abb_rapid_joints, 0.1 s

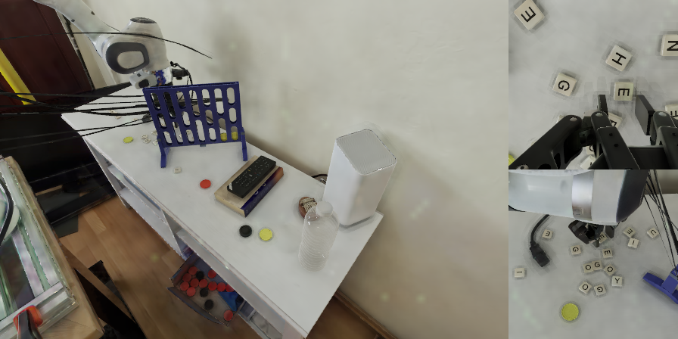R joints 52 54 -27 -109 49 151 136, 537 218 24, -2 0 -100, 58 -81 -1, 34. Camera 182 -579 569, 50 51 -70, 70 -71 -3
MoveAbsJ [51.8,54.3,-27.2,-108.8,48.7,150.5,135.5], vmax, fine, tool0;
g_MoveTo 33.7;

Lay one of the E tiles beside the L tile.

MoveAbsJ [52.5,54.5,-27.7,-108.7,48.9,151.2,136.9], vmax, fine, tool0;
g_MoveTo 33.1;
